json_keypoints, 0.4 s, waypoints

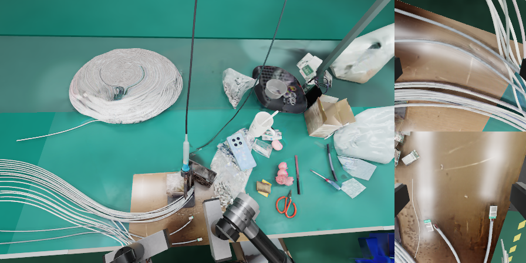R 412 3 57, 1 0 -100, -99 -12 -1, 70. L 373 208 90, 0 1 -100, -31 95 1, 82. Camera 430 90 773, 44 -8 -89, -6 -100 6
{"right": {"points": [411.4, 2.7, 176.7, 456.8, 8.2, 57.0, 367.6, -3.0, 56.5]}, "left": {"points": [373.4, 207.7, 210.4, 357.6, 256.9, 90.7, 389.3, 159.9, 90.2]}}

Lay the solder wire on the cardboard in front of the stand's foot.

{"right": {"points": [367.1, -29.0, 188.9, 418.7, -22.8, 69.3, 317.6, -35.6, 68.4]}, "left": {"points": [373.7, 203.9, 210.0, 357.9, 253.5, 90.5, 390.0, 156.8, 89.5]}}
